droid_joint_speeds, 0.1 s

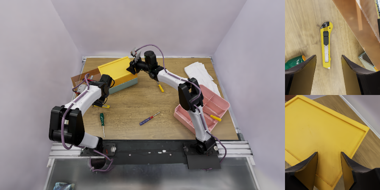R joints 34 136 110 12 -27 -8, 515 129 163, 46 86 -22, 88 -47 2, 43. L joints -12 86 57 -53 -39 -92, 288 330 91, 23 60 -77, 97 -17 15, 47. Camera -111 44 854, 50 -1 -87, -1 -100 0

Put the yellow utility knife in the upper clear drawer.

[0.00, 0.00, 0.00, 0.00, 0.00, 0.00, 0.49, 0.00, 0.03, 0.03, -0.04, -0.02, -0.04, 0.46]
